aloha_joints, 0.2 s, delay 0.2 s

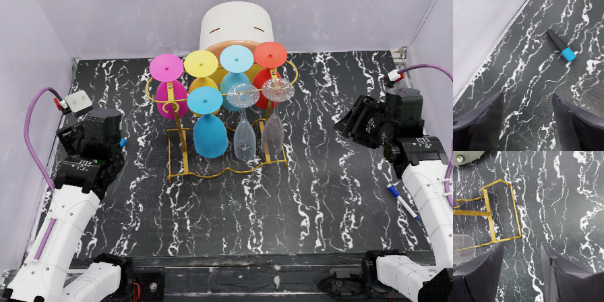R joints 2 63 56 -30 -10 27, 320 -247 211, 78 20 -59, -11 -89 -45, 41. L joints -11 56 55 -38 -44 -21, 274 360 232, 68 57 -46, 59 -80 -13, 53. Camera -173 23 951, 51 2 -86, -1 -100 -3
[-0.200, 0.983, 0.967, -0.671, -0.767, -0.371, 0.59, 0.036, 1.095, 0.974, -0.523, -0.180, 0.477, 0.46]

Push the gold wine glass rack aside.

[-0.191, 0.784, 0.684, -0.278, -0.427, -0.174, 0.60, -0.037, 1.061, 0.743, -0.219, -0.495, 0.160, 0.44]
